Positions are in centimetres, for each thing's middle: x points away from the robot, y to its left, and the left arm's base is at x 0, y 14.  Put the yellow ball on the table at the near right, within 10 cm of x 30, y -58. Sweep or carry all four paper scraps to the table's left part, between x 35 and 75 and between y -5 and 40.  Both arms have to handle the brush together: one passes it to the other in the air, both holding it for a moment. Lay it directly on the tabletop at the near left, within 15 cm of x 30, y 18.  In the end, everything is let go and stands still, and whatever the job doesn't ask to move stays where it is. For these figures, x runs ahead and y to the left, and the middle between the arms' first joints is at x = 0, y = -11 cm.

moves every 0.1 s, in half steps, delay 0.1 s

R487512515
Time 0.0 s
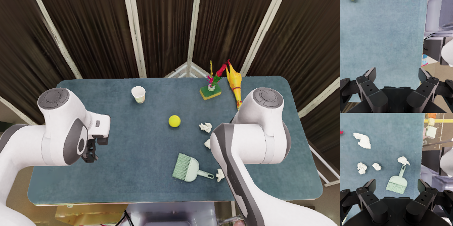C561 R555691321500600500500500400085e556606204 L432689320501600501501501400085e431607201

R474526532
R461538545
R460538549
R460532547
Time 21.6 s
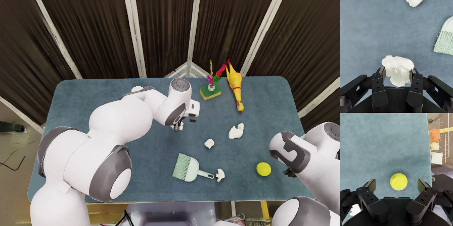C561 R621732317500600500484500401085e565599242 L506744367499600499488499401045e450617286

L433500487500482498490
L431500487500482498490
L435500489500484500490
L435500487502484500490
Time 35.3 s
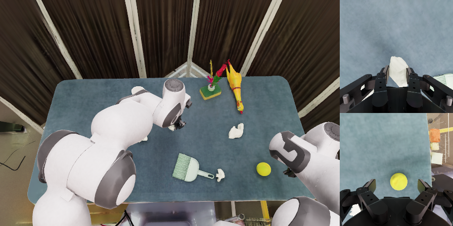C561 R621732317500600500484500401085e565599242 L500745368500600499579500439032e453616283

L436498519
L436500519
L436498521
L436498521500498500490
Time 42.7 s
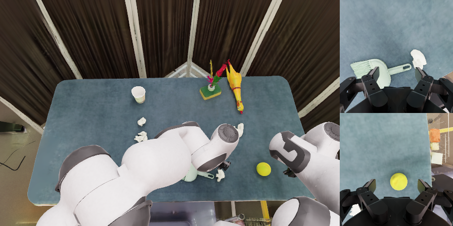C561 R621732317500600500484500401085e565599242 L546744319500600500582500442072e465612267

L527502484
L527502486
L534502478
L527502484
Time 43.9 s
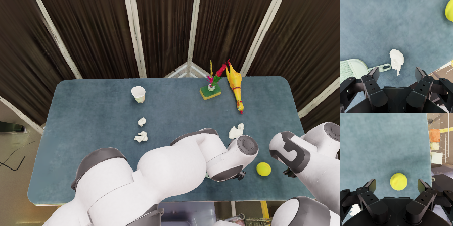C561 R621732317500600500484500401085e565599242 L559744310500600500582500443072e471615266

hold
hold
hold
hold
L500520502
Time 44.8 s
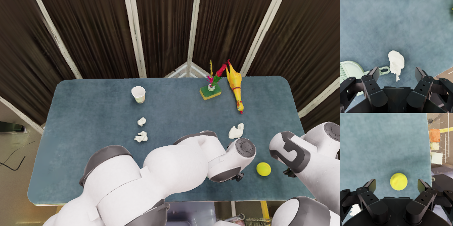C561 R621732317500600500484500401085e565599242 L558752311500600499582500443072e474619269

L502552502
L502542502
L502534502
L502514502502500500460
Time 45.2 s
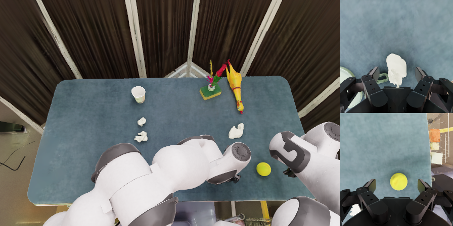C561 R621732317500600500484500401085e565599242 L558762311500600499582499443072e478623272

L502502502502500500460
L502498502502500500460
L498498500500500500460
L498500500500498500460
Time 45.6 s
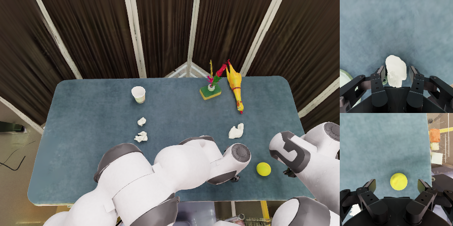C561 R621732317500600500484500401085e565599242 L559763311500600500582500443045e479624273

L498498500500498500460
L498500500500500500462
L498500500500500500462
L500500498500500500462
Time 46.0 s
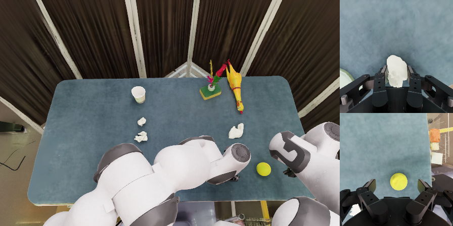C561 R621732317500600500484500401085e565599242 L558763311500600500582500443038e478623272

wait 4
L500482500
L500464500
L496442500
L492434497
L486442499
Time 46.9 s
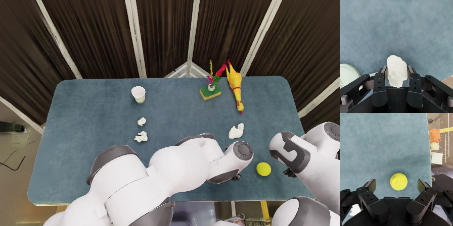C561 R621732317500600500484500401085e565599242 L558753311500600500583500444038e475619269

L482450499
L490474497
L498492498
L502504498
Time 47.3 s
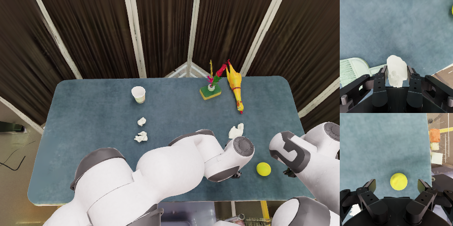C561 R621732317500600500484500401085e565599242 L556746311500600500583500444038e471615266

L502504500
hold
hold
hold
hold
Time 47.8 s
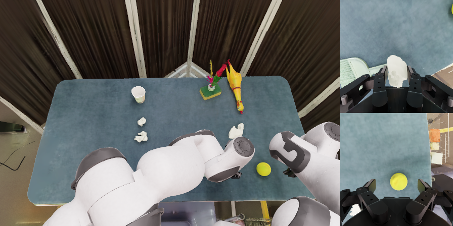C561 R621732317500600500484500401085e565599242 L556747311500600500583500444038e471615267

hold
L477494506500504500490
L455488515500508500490
L432486521500512500490
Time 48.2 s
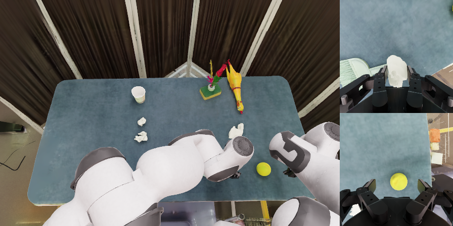C561 R621732317500600500484500401085e565599242 L552746312500600500581500441038e469614267

L430490519500514500490
L437496513500514500490
L437496515500514498490
L432494519500516498490
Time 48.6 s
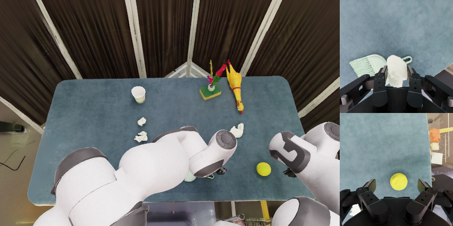C561 R621732317500600500484500401085e565599242 L540745316499600500575500434038e463610265

L432496519500516498490
L435500517500516500490
L437500515500516500490
L435498517500516498490
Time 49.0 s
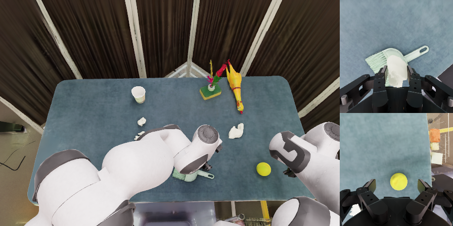C561 R621732317500600500484500401085e565599242 L525745321499600499565500424038e456607264

L432498519500516498490
L430498519500518500490
L436498519500518500490
L436498519502518498490
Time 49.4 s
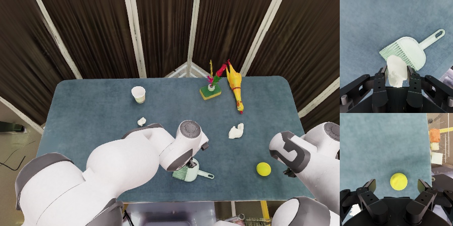C561 R621732317500600500484500401085e565599242 L512744325499600499556500417038e451605262

L433500517500518498490
L433500517500516498490
L434498519500518500490
L434498519502518500490
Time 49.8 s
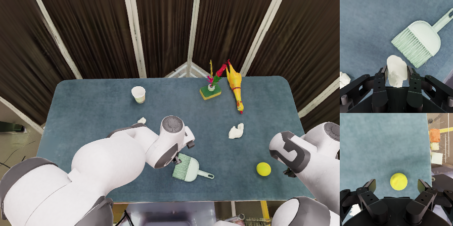C561 R621732317500600500484500401085e565599242 L497744330500600499542500409038e446603261

L435498517500518500490
R484506523500492500500 L432498519502518498490
R469510544500486500500 L434498519500518498490
R460514557500484500500 L435500517500516500490
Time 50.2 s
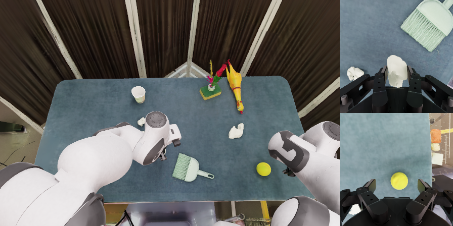C561 R619733319500600500488500401085e565599243 L485744333500600500531500405038e443602260

R464516556500482500495 L435498517500516500490
R466514554500480500495 L434498519500516500490
R462514555500480502500 L435498517500516500490
R460516557500478502500 L434498519500514500490
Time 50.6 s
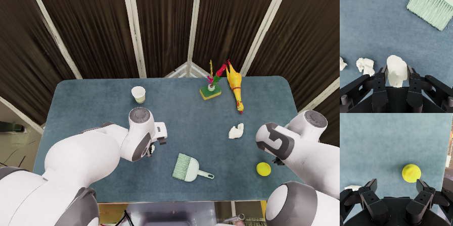C561 R611735331500600500502500400080e565600251 L471744338500600499519499402038e440602259

R462516555500476500500 L435498517500514500490
R462514555500476500500 L435498517500514500490
R460514557500476500500 L435504517500512500490
R462514557500476500500 L437508517502512498490
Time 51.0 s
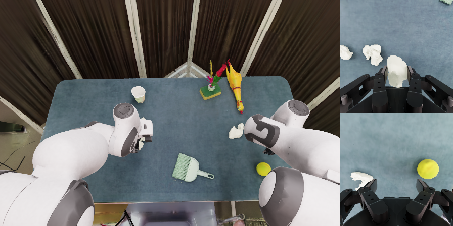C561 R602738342500600500520500402080e565602260 L457744342499600499509499400038e437602261

R464516556500476500500 L436512519502512498490
R462516555500478500500 L449530516
R462514557500480500500 L461548513
R460514557500480500500 L469558514
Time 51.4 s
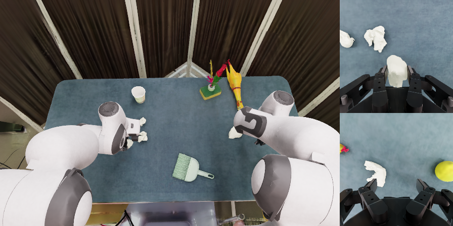C561 R594741354500600500537500407080e564605268 L445748345500600500503500400038e435603265

R460516557498480502500 L477558510
R462516555498482502500 L487554507
R471510544500486500500 L500544502
R486504521500494500500 L502522502500500500528
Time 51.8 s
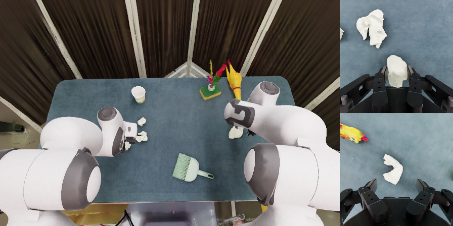C561 R586744366500600500549500413080e563608276 L441760346500600500503500400038e436608275

L498500502500500500528
R504500496 L498492502500500500528
L498498498500500500520
L498500498500500500511
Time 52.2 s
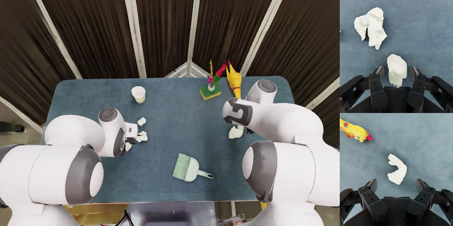C561 R585745367500600500551500414080e563609278 L441762347500600500503500400064e436609278

hold
hold
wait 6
L500470500
L500440500
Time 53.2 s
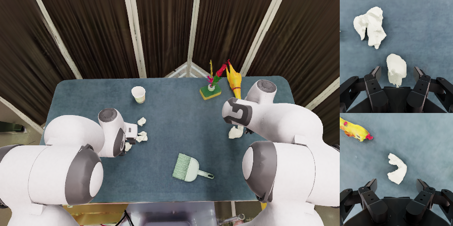C561 R585745367500600500551500414080e563609278 L441761347500600500503500400066e436609276

L500432498
L490438493
L483446491
L479440490
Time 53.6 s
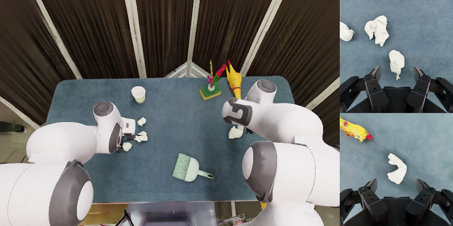C561 R585745367500600500551500414080e563609278 L440748346501600500503500400066e434604265

L465446483
L451462478
L440474474
L440474474
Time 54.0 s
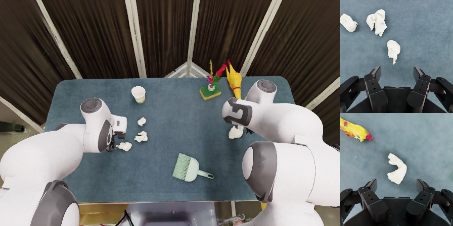C561 R585745367500600500551500414080e563609278 L432738343501600500503500400066e431600254

L442476474
L440478476
L440476476
L440476474
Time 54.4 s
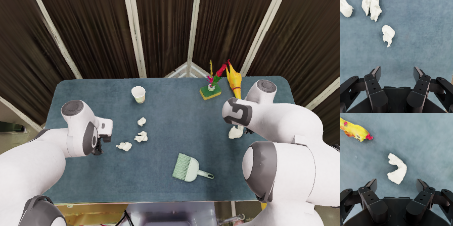C561 R585745367500600500551500414080e563609278 L420733338501600500503500400066e428599245

L440474474
L438476473
L438476475
L440476474
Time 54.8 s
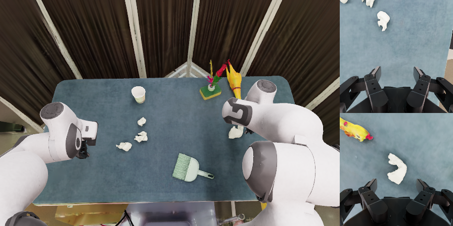C561 R585745367500600500551500414080e563609278 L406727332501600500503500400066e426599237

L465486483
L471488486
L471490488
L459484485
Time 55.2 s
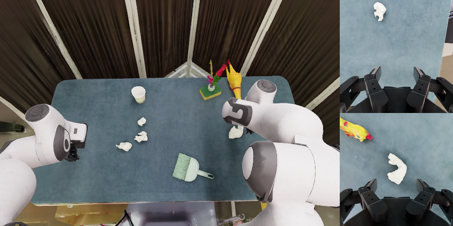C561 R585745367500600500551500414080e563609278 L399725329501600500503500400066e425599233

L473486490
L482492493
L482494493
L478492492
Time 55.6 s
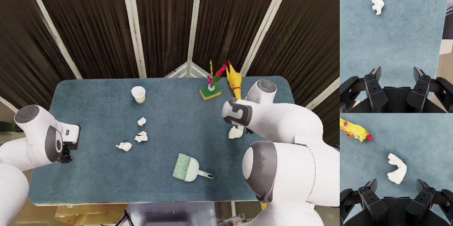C561 R585745367500600500551500414080e563609278 L395723327501600500503500400066e425599231

L480492493
L486494495
L484494493
L482492493
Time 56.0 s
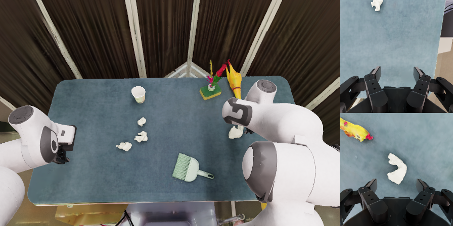C561 R585745367500600500551500414080e563609278 L391722326501600500503500400066e425599229

L486494495
L492498497
hold
hold
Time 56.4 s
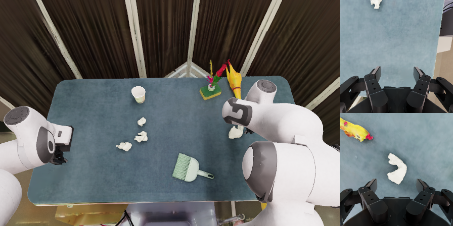C561 R585745367500600500551500414080e563609278 L390721325501600500503500400066e425599229

hold
hold
hold
hold
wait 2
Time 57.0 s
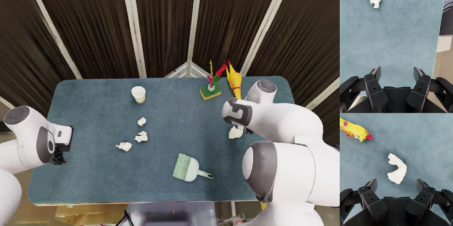C561 R585745367500600500551500414080e563609278 L389721325500600500503500400066e425599229

hold
R512514499
R524530496
R526550496500500500505
R518558497500500500505
R504558502
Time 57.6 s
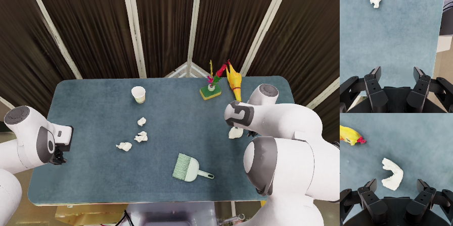C561 R589751365500600499550499414083e565611282 L389721325500600500503500400066e425599229

R502558504
R500548506
R502538504
R500516504502500500460
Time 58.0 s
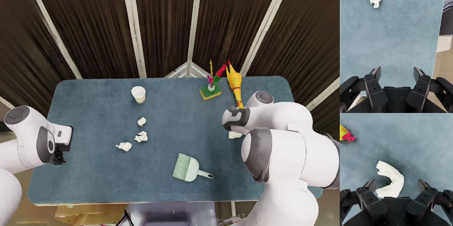C561 R589762365500600499551499414085e566616288 L389721325500600500503500400066e425599229

R500504502502500500460
R500500502500500500460
R500500500500500502460
R500500502500500502460
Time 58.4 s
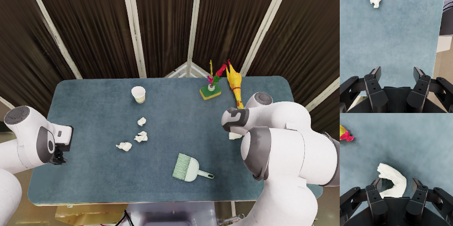C561 R589763366500600500551500414057e566617290 L389721325500600500503500400066e425599229

R500500502500500500460
R500500500500500500460
R498504498498500500463
R500502498500500500463
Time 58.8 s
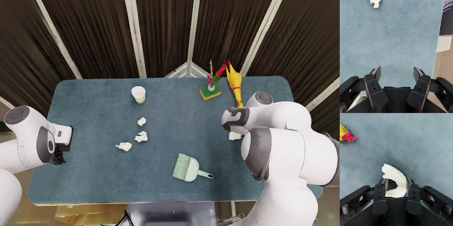C561 R589763366500600500551500414037e566617289 L389721325500600500503500400066e425599229

R500502498500500500463
R500502500
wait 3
R500484500
R500466500
R498442500
R494428498
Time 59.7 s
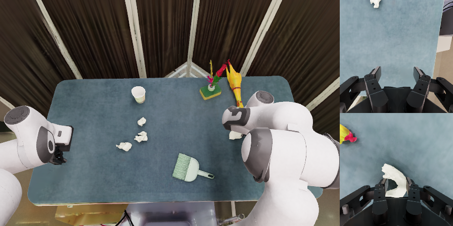C561 R589759366500600500551500414037e566615287 L389721325500600500503500400066e425599229

R488434497
R484444497
R490470499
R500488500
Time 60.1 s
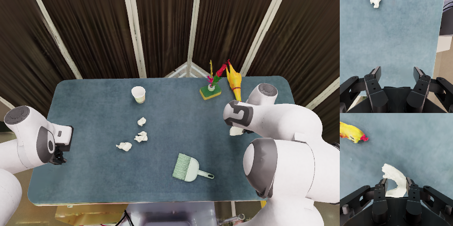C561 R587748366500600500551500414036e564610280 L389721325500600500503500400066e425599229

R504500500
hold
R502496502
R502496502
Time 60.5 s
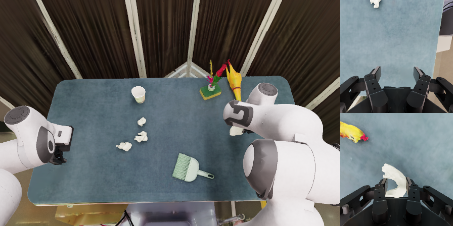C561 R587747365500600500550500414036e564610279 L389721325500600500503500400066e425599229

R502496502
hold
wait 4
R476494498500502500490
R454488499500506500490
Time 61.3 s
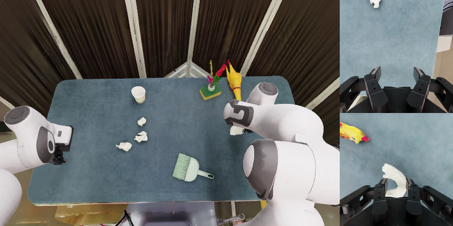C561 R587747366500600500550500414036e563609279 L389721325500600500503500400066e425599229

R432488499500508500490
R430492501500510500490
R434498499500510500490
R434498499500510500490
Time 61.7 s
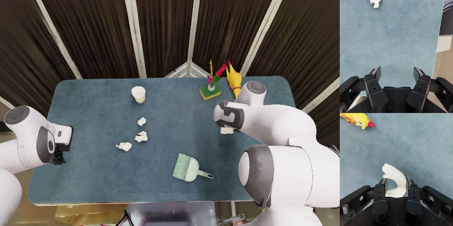C561 R572745366500600500544500410036e560608276 L389721325500600500503500400066e425599229

R432498499500512500490
R434500501500512498490
R434502501500512498490
R434500501500512500490
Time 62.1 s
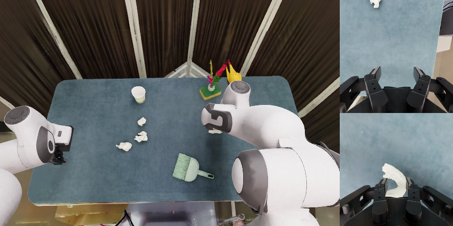C561 R557744366500600500536500407036e556607276 L389721325500600500503500400066e425599229

R432500501500512500490
R432500501500514500490
R432500501500514500490
R434502503500514500490
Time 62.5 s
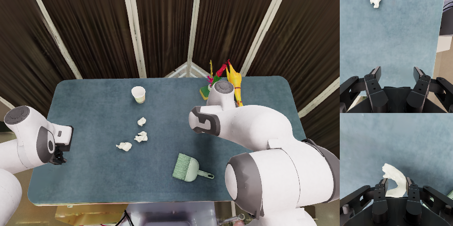C561 R545744366500600500528500404035e553607276 L389721325500600500503500400066e425599229

R434504503500514500490
R432504503500514500490
R432502501500514500490
R434502503500514498490
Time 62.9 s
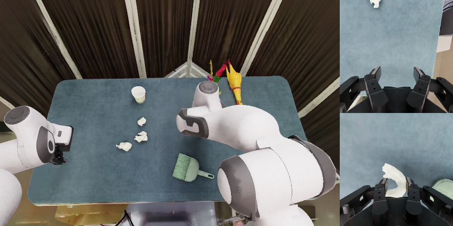C561 R530744366500600500518500402035e549608276 L389721325500600500503500400066e425599229

R434502503500514498490
R432504503500514500490
R432502503500514500490
R434502503500514500490
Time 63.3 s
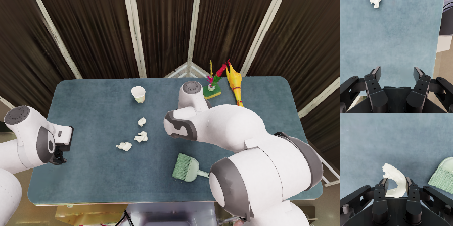C561 R516744366500600500507500400035e544609278 L389721325500600500503500400066e425599229

R430502503500514500490
R432502503498514500490
R432502503498512500490
R432502503500512500490
